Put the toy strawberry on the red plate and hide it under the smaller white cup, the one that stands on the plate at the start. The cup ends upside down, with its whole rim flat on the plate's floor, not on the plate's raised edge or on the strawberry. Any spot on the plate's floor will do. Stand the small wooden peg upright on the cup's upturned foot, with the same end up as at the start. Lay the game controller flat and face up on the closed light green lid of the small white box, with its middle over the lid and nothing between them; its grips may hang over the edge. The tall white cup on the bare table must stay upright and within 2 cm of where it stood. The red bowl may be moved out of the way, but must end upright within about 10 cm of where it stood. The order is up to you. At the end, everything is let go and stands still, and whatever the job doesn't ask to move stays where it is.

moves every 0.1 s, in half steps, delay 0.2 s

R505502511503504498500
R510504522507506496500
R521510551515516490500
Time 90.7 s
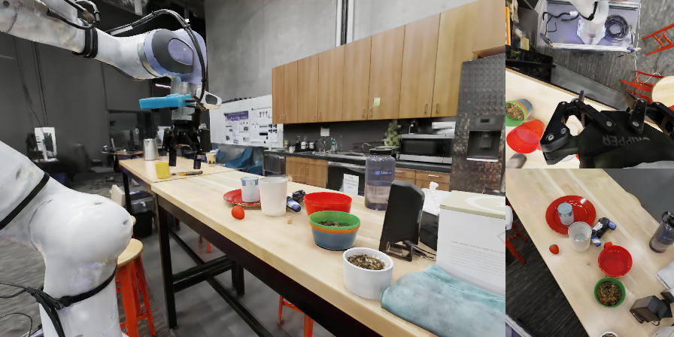C509 R456524412489599490414495550087e402464317

R531516576521524484500
R543524606529534479500
R550528627533540474500
R557532637534544468500
R560532642535546465500
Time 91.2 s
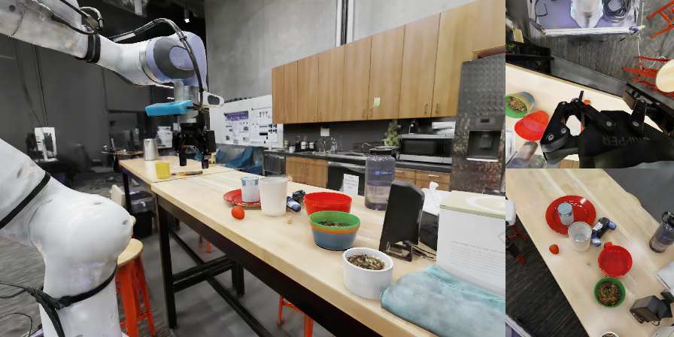C509 R461526424497600503419496559087e402463319

R563532643532548462500
R566532644531548460500
R572532642529548457500
R573532644526548456500
R573532644524548456500
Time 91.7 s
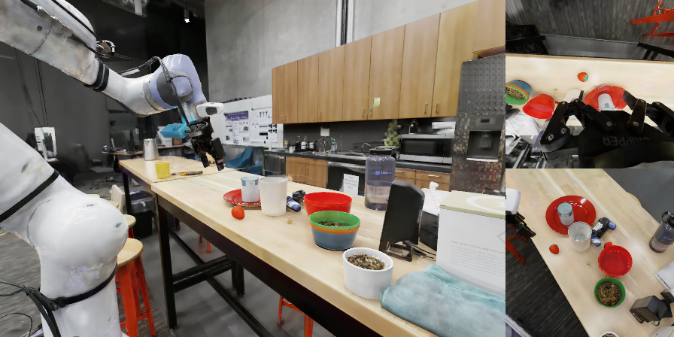C509 R472531451525594522438498578087e400459332

R571528647522548454500
R563520640520542461500
R556516633519536466500
R546506606515526476500
R538498583512520482500
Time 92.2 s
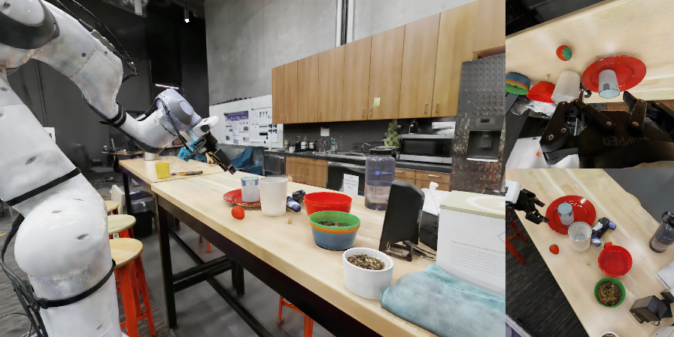C509 R484538474559578521463503593087e401456355

R526492550509514492500
R516488528504510495500
R509488513502506496500
R507488507501506497500
R505490504
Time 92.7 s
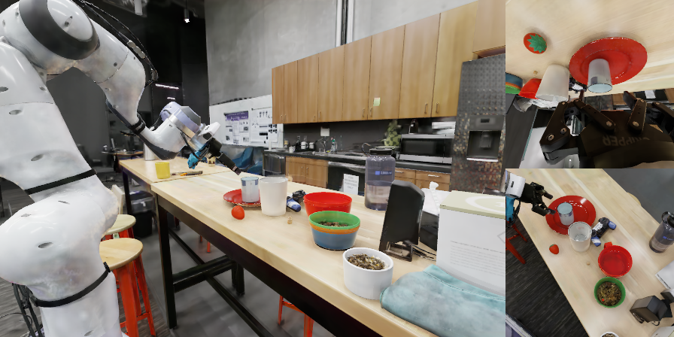C509 R489540486567572520472500596087e408456368

R506490501
R504494502
R504496502
hold
hold
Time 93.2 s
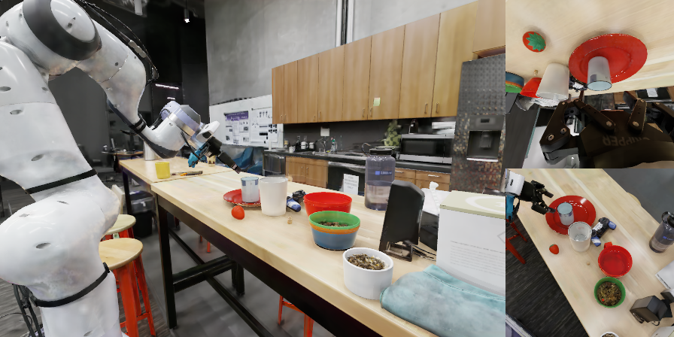C509 R489538486568571519474500596087e409456368

hold
hold
hold
hold
hold
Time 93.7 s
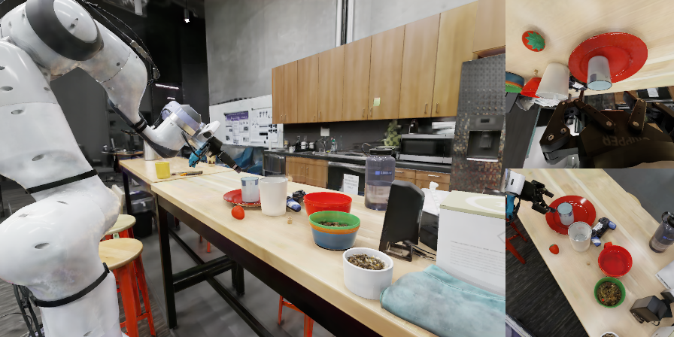C509 R489538487568571518474500597087e410456369

R502508499
R506518498
R516538502
R522558505
R533570507
R539574512
R544572516502498506500
R545568521503498508500
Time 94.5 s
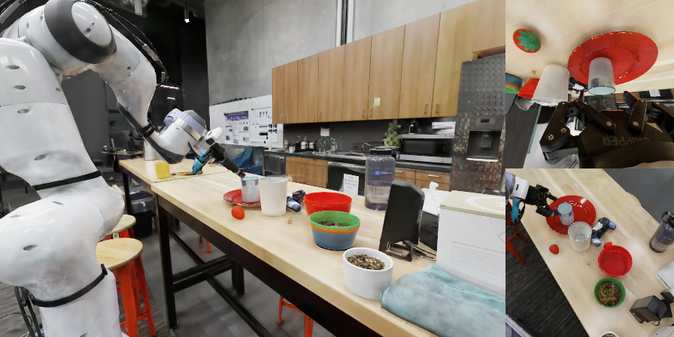C509 R494545487570569518475501597087e417456371

R534556523502498511500
R524550522502498511500
R509536518501498509500
R496524512500498507500
R488516508
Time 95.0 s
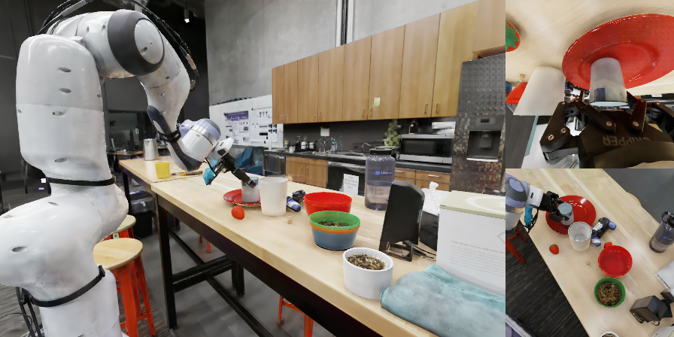C509 R503554488570569518474500597087e437457372

R486510504
R487508502
R486508500
R490508499
R495508496
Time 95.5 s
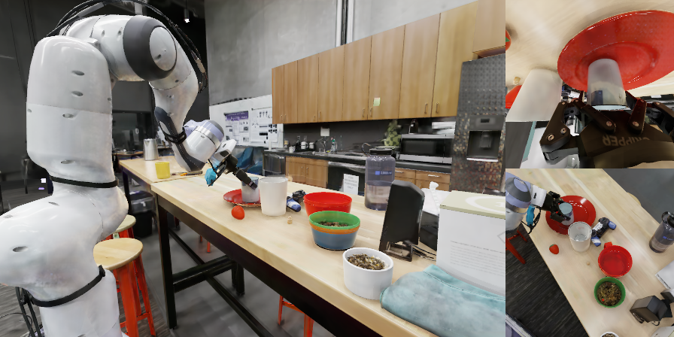C509 R503555490568570519474499597087e442459373

R499508496
R501508494
R499506496
R498504497
hold
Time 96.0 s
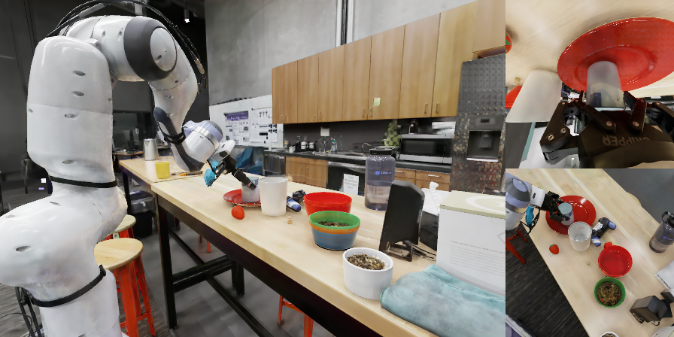C509 R502556490568570519474500597087e442459373

hold
hold
hold
R500498500500500500460
R500498500500500500460
R500498500500500500460
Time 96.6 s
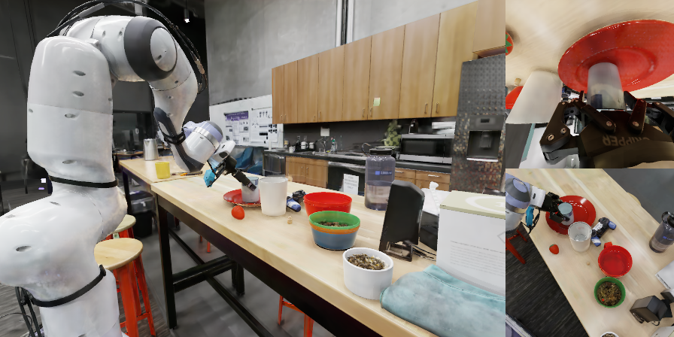C509 R502556490568571518474500597087e442459373

R500498500500500500460
R500500500500500500460
R500500500500500500460
R500500500500500500460
hold
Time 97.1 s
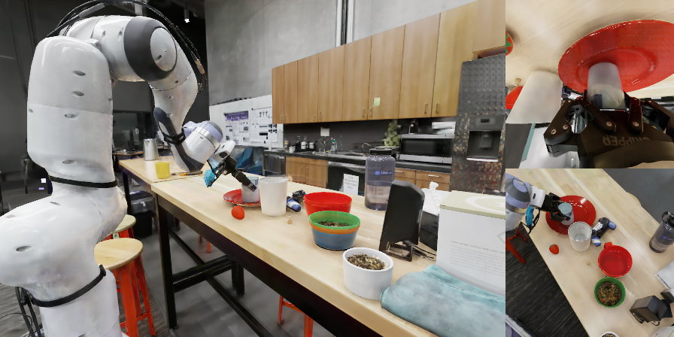C509 R502556490568571518474500597073e442459373

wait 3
R500490500
R500480500
R495462503499500506490
R491442508497500509490
R482428517494504520490
R472420523493506529490
